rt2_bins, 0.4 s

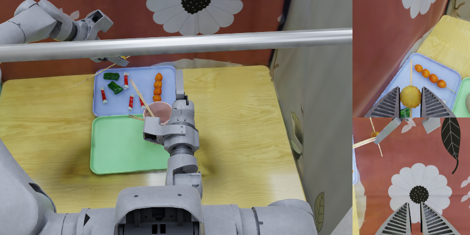R 514 -51 295, 100 -2 0, 0 -1 100, 19. L 708 133 176, 34 -48 -81, -83 -55 -1, 38. Camera -236 -16 1149, 58 -2 -81, -4 -100 0

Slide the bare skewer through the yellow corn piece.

0 126 109 128 127 129 122 213 140 111 98 128 130 144 199
